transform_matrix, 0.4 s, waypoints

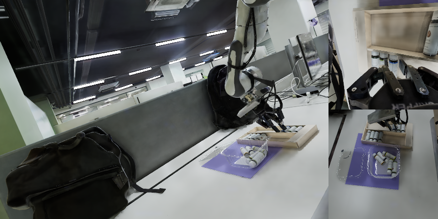R 489 -240 35, -43 1 -90, 90 -5 -43, 28. Camera 70 572 362, 85 -52 -5, -50 -79 -37
matrix: 0.052 0.902 -0.429 0.489 0.999 -0.050 0.014 -0.240 -0.009 -0.429 -0.903 0.035; gripper: 0.028

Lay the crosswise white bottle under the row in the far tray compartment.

matrix: -0.142 0.955 -0.262 0.509 0.985 0.163 0.060 -0.182 0.100 -0.249 -0.963 0.093; gripper: 0.036
